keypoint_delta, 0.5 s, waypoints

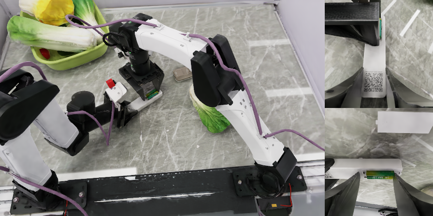R -44 681 443, 1 100 -2, 79 0 62, 57. L -98 692 388, 74 29 60, 63 0 -78, 35. Camera 715, 0 87 49, 100 0 0

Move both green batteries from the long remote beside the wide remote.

R502502500520500512487500486 L500500500489503510508504486
